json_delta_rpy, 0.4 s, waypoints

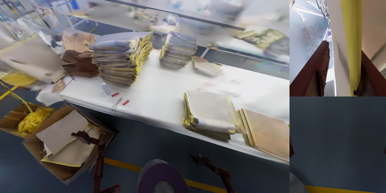R 385 -391 -357, 25 0 -97, 2 -100 0, 92. L 451 968 -108, 13 99 -9, -36 -4 -93, 17. Base. Camera 456 361 817, 50 -3 -87, 11 -99 9

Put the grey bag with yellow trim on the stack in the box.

{"left": {"position": {"x": 9.4, "y": 14.7, "z": -41.8}, "rotation": {"roll": -0.1, "pitch": 1.5, "yaw": 0.5}, "grip": 0.00}, "base": {"forward": -0.1, "left": 0.1, "turn_left": 0.0}}
